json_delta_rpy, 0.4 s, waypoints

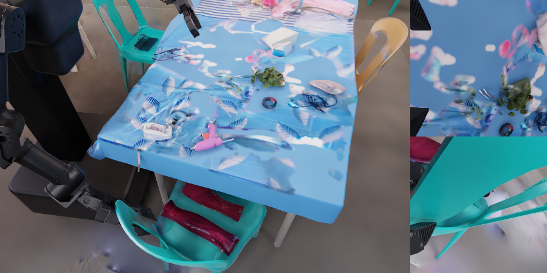R 363 -427 -218, 85 -3 -53, -37 -76 -54, 47. L 437 303 142, 47 -17 -87, 11 -96 24, 108. Camera 653 -825 817, -12 63 -76, 99 16 -2

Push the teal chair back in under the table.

{"right": {"position": {"x": 76.1, "y": 78.8, "z": -1.5}, "rotation": {"roll": 0.4, "pitch": 0.1, "yaw": 8.1}, "grip": 0.38}, "left": {"position": {"x": 0.0, "y": 0.1, "z": -0.2}}}
